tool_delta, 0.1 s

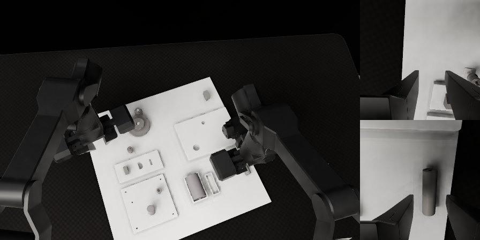R 161 740 221, 0 100 -1, 92 0 38, 31. L -196 704 258, 1 100 -1, 89 0 46, 25. Camera 779, 0 91 42, 100 0 0

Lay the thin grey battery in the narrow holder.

R500500502500500500501 L500500500500500500501
